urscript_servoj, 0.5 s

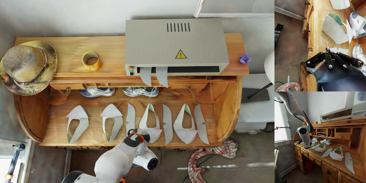R joints 4 22 -18 -143 97 139 -29, 452 -35 171, 37 49 -79, 86 14 49, 3. Camera 335 -145 1435, 34 8 -94, 16 -99 -2
servoj([0.0643, 0.3911, -0.3154, -2.4996, 1.6844, 2.4224, -0.5143])
rq_move(245)

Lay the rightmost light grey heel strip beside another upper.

servoj([0.0654, 0.3775, -0.3215, -2.5137, 1.6817, 2.4232, -0.5178])
rq_move(193)
